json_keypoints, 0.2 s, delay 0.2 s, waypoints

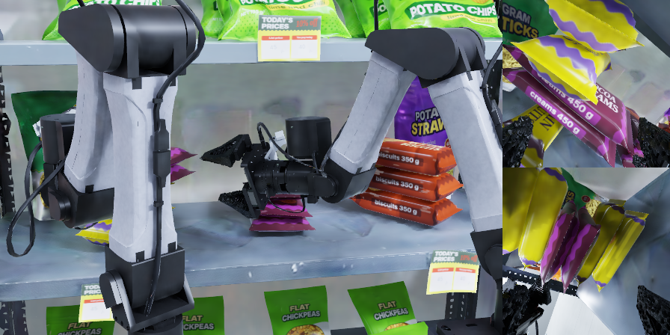R 380 119 142, 57 82 -11, 29 -32 -90, 94. L 355 303 191, 97 -24 2, -22 -84 50, 93. Camera -570 212 396, 96 -16 -24, -16 -99 0
{"right": {"points": [312.5, 20.9, 155.0, 363.8, 137.3, 193.1, 397.1, 100.7, 90.9]}, "left": {"points": [238.4, 331.6, 188.9, 342.8, 255.8, 219.8, 367.1, 350.2, 162.8]}}

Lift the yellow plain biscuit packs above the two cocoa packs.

{"right": {"points": [321.8, 65.4, 150.3, 383.5, 172.0, 200.1, 396.2, 156.1, 87.9]}, "left": {"points": [253.0, 385.3, 203.1, 339.8, 285.7, 216.7, 385.2, 386.8, 190.0]}}
